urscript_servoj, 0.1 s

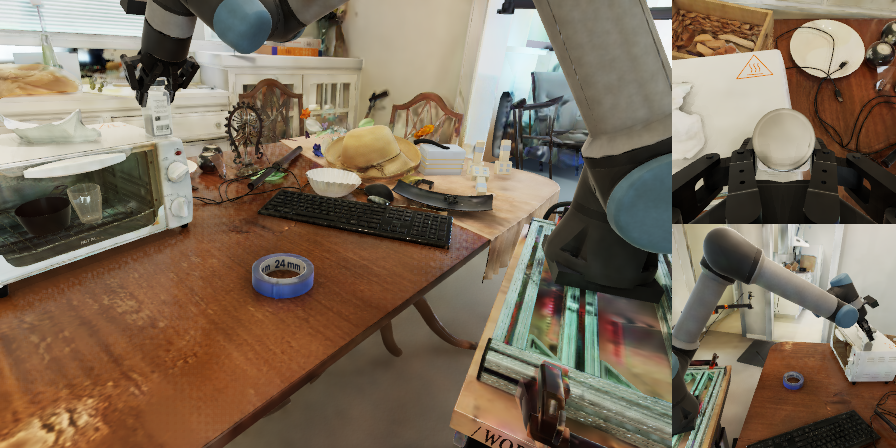R joints -185 -55 83 -151 -101 16, 812 15 277, 53 -23 -82, -42 -91 -1, 39. Camera 241 653 388, 26 -87 -42, -95 -31 6
servoj([-3.2319, -0.9656, 1.4468, -2.6405, -1.7594, 0.2837])
rq_move(139)

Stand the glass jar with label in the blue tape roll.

servoj([-3.2311, -0.9820, 1.4447, -2.6155, -1.7626, 0.2820])
rq_move(255)
